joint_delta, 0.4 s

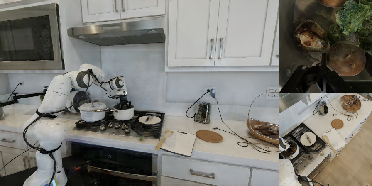R joints 34 28 -5 -84 -12 104 119, 605 277 111, 1 -25 -97, 100 5 -1, 60. Camera 54 -817 515, 54 83 -18, 84 -55 -1

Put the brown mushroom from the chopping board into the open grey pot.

R498501496500498501506510
